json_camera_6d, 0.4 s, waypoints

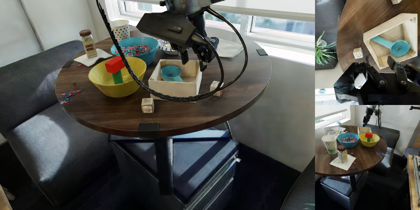R 100 -112 593, 23 62 75, -72 -41 55, 57. Camera 371, -11 -79 -61
{"arm": {"position": [0.100, -0.112, 0.593], "rotation": [-0.654, 0.670, -0.351, -0.722, -0.414, 0.554], "gripper": 0.057}}

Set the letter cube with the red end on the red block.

{"arm": {"position": [0.117, -0.105, 0.587], "rotation": [-0.901, 0.429, -0.067, -0.332, -0.581, 0.743], "gripper": 0.057}}
